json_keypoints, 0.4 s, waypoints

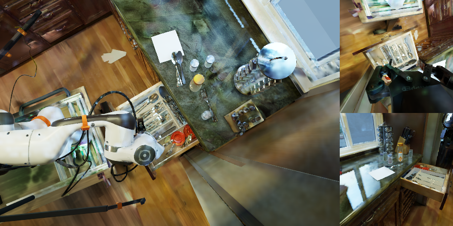R 379 -149 187, -6 27 -96, 24 94 25, 88. Camera 498 -214 1247, 4 10 -99, 93 -37 0
{"arm": {"points": [386.5, -180.6, 302.4, 366.2, -199.2, 173.7, 392.5, -97.9, 200.2]}}

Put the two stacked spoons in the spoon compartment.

{"arm": {"points": [418.1, -148.1, 291.2, 403.0, -171.7, 163.8, 412.8, -72.3, 185.2]}}
